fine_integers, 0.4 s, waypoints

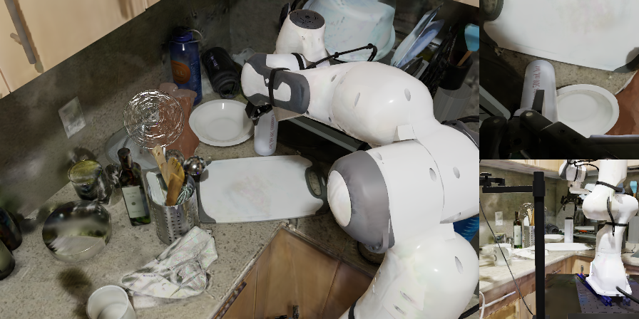R 587 142 426, 22 13 -97, -34 94 5, 88. Camera -274 239 1206, 68 -1 -73, -2 -100 0
58682,14178,42558,-4984,28548,1351,8800

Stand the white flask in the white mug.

72089,12672,44028,-3654,28964,354,8799
